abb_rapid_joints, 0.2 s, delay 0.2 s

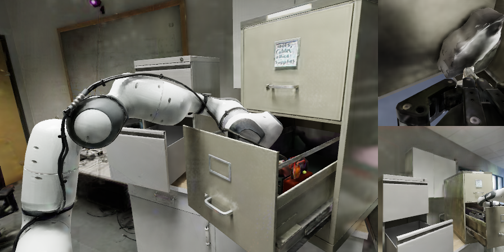R joints -27 15 -11 -98 21 80 -101, 438 -222 173, -21 57 -79, -80 36 48, 0. Camera -171 -562 602, 80 54 -24, 55 -83 -6
MoveAbsJ [-27.2,14.6,-11.3,-97.7,20.7,80.0,-100.6], vmax, fine, tool0;
g_MoveTo 0.0;

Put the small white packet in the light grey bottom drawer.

MoveAbsJ [-26.7,12.8,-11.1,-100.4,20.5,81.4,-100.4], vmax, fine, tool0;
g_MoveTo 0.3;
